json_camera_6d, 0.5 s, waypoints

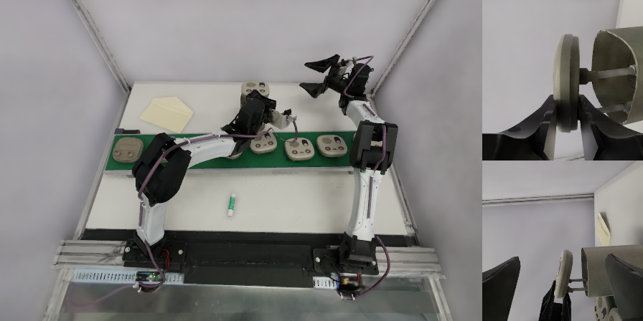R 249 -328 934, -76 -55 35, 1 53 85, 88. L 54 -227 860, 35 -69 63, -1 67 74, 23. Camera 844, -1 -50 -87
{"right": {"position": [0.249, -0.328, 0.934], "rotation": [0.653, -0.645, 0.397, 0.006, 0.528, 0.849], "gripper": 0.088}, "left": {"position": [0.054, -0.227, 0.860], "rotation": [0.936, 0.264, -0.231, -0.008, 0.673, 0.740], "gripper": 0.023}}

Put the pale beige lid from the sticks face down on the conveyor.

{"right": {"position": [0.249, -0.328, 0.934], "rotation": [0.654, -0.644, 0.397, 0.005, 0.529, 0.849], "gripper": 0.088}, "left": {"position": [0.054, -0.247, 0.821], "rotation": [0.927, 0.266, -0.263, 0.061, 0.587, 0.807], "gripper": 0.012}}
